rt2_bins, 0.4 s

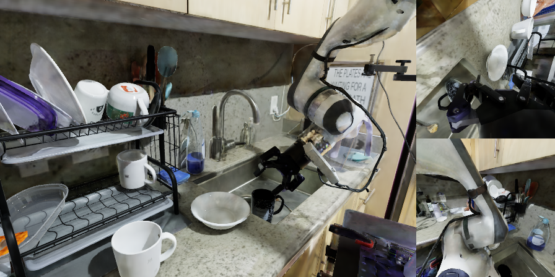R 414 -83 113, 58 42 -70, 55 43 72, 89. Camera 221 576 470, 49 -82 -30, -86 -52 2

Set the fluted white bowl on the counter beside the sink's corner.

0 128 128 128 128 128 128 0
